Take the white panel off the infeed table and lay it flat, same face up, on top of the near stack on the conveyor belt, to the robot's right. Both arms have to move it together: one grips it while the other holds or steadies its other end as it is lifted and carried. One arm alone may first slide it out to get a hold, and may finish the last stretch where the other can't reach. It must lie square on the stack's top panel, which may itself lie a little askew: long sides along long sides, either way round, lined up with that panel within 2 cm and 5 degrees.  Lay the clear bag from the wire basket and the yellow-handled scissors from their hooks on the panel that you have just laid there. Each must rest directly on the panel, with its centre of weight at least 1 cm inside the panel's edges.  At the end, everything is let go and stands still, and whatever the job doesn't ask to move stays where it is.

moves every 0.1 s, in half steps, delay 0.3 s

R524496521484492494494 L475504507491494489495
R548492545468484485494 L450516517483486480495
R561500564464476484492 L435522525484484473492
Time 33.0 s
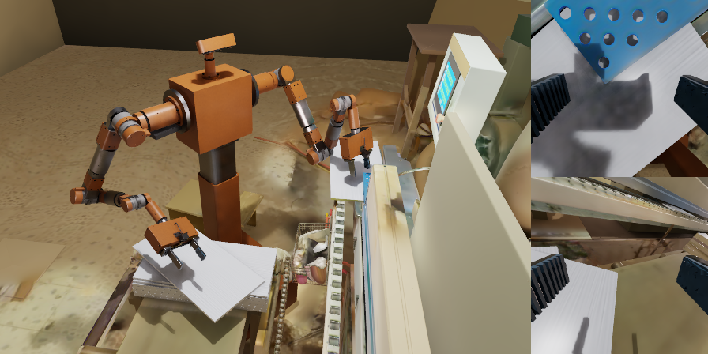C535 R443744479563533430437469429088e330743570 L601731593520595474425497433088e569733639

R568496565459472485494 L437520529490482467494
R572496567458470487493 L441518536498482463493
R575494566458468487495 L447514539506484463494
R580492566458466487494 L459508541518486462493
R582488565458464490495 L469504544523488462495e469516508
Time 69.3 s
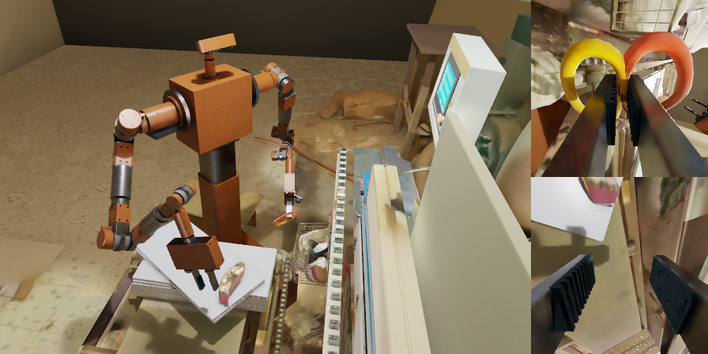C535 R458746455529592474587464466044e386732492 L525775571491552415496414448008e535751711

L424472417515522540493e533508369
L417474416520518534493
L417476416524516527493
L413482420531512519493
L410488423535508512493e416500351
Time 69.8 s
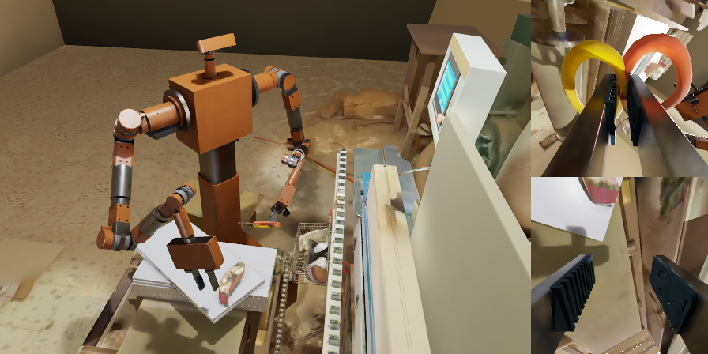C535 R458746455529592474587464466044e386732492 L504770553453549426521425437008e551752683

L405492426536504505493e385494355
L395494428538500502493
L395500434539498495493
L398504437542494489493e379442368
L407506445536492487493e374438391
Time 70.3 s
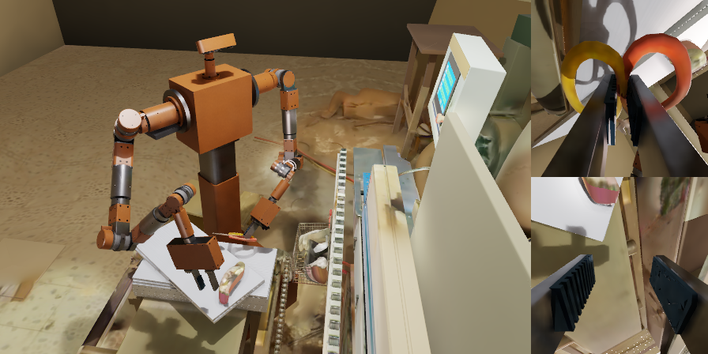C535 R458746455529592474587464466044e386732492 L479769534441563449524454415008e537750644

L409504452532490488493
L452514473517494493493
L484516491
L500518500
L500512500
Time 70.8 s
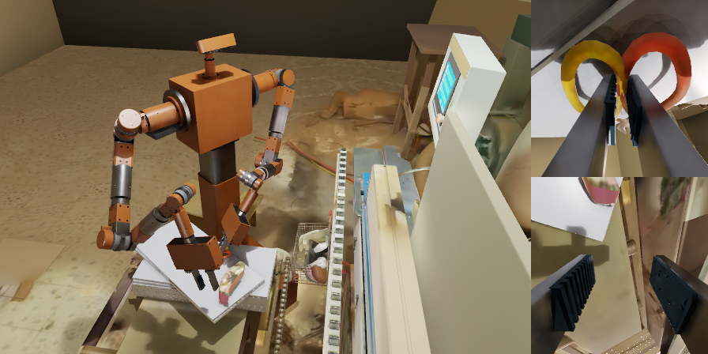C535 R458746455529592474587464466044e386732492 L456773520451582470527482405008e512736615

L500506500
hold
hold
hold
L500500500500500500525
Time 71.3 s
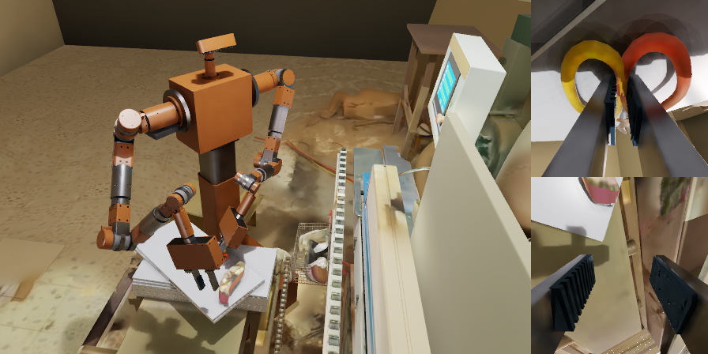C535 R458746455529592474587464466044e386732492 L455776519451582470527482405008e511735614

L500500500500502500525
L500500500500502500518
L500500500500500500506
hold
hold
hold
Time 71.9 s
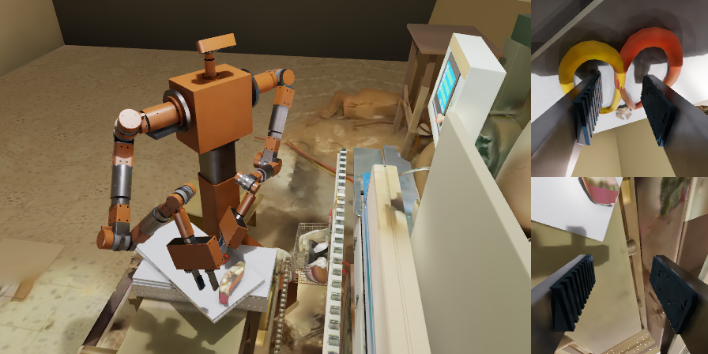C535 R458746455529592474587464466044e386732492 L455776519451582470527481405031e512735614

L510484506
L522466514
L531458519
L537456525
L543452530
L547452534
L547458534
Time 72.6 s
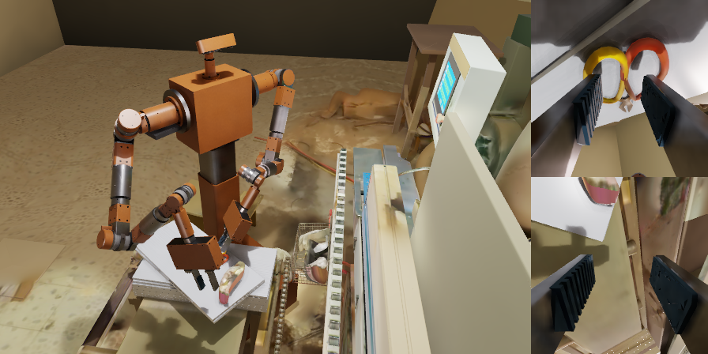C535 R458746455529592474587464466044e386732492 L460769523451582471526482405032e514736616

L548462537
L525478520
L506494502e493502502
hold
hold
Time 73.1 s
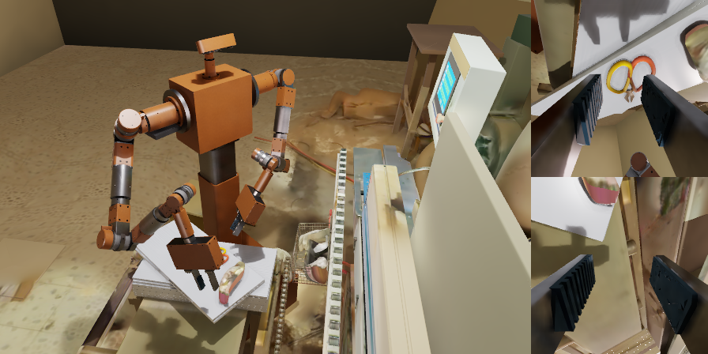C535 R458746455529592474587464466044e386732492 L472758532451582471526482405032e521739618

hold
hold
hold
hold
hold
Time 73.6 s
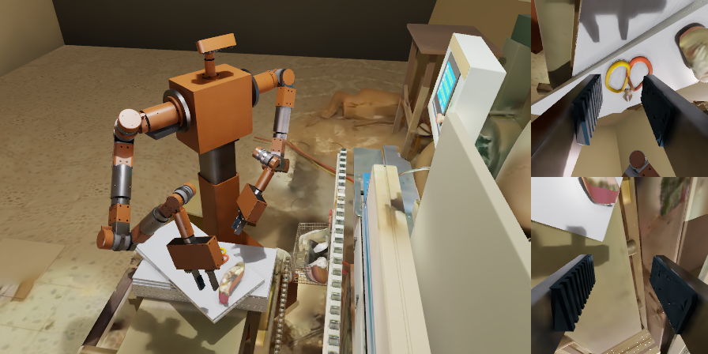C535 R458746455529592474587464466044e386732492 L472757532451582470527481405032e521739618

hold
hold
hold
hold
hold
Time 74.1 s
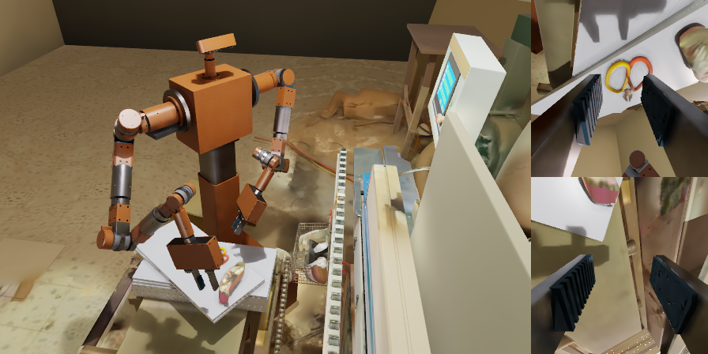C535 R458746455529592474587464466044e386732492 L472757532451582470527481405032e521739618

hold
hold
hold
hold
hold
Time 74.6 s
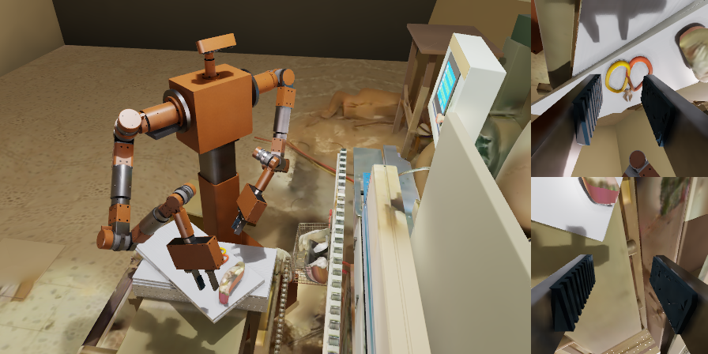C535 R458746455529592474587464466044e386732492 L472757532451582470527481405032e521739618

done
